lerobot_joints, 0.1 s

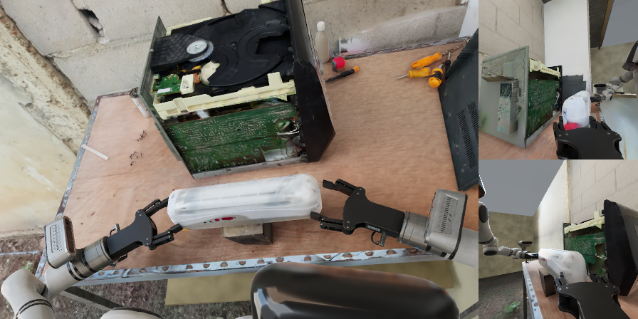R joints -150 -73 27 -101 33 -35 19, 304 34 99, 30 95 4, 96 -30 -1, 63. L joints 7 -77 77 38 32 113 -69, 256 342 103, 55 -83 4, -83 -56 0, 62. Camera 1 4 689, 54 29 -79, 16 -96 -24
{"right_j1.pos": -150.4, "right_j2.pos": -73.0, "right_j3.pos": 27.2, "right_j4.pos": -101.5, "right_j5.pos": 33.2, "right_j6.pos": -34.5, "right_j7.pos": 18.7, "right_grip.pos": 100, "left_j1.pos": 7.2, "left_j2.pos": -77.4, "left_j3.pos": 76.7, "left_j4.pos": 37.8, "left_j5.pos": 32.0, "left_j6.pos": 113.3, "left_j7.pos": -68.5, "left_grip.pos": 99}

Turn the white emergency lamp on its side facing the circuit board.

{"right_j1.pos": -149.0, "right_j2.pos": -74.1, "right_j3.pos": 27.6, "right_j4.pos": -101.5, "right_j5.pos": 33.6, "right_j6.pos": -33.1, "right_j7.pos": 18.9, "right_grip.pos": 100, "left_j1.pos": 9.4, "left_j2.pos": -78.9, "left_j3.pos": 76.3, "left_j4.pos": 43.8, "left_j5.pos": 31.5, "left_j6.pos": 109.7, "left_j7.pos": -70.0, "left_grip.pos": 100}
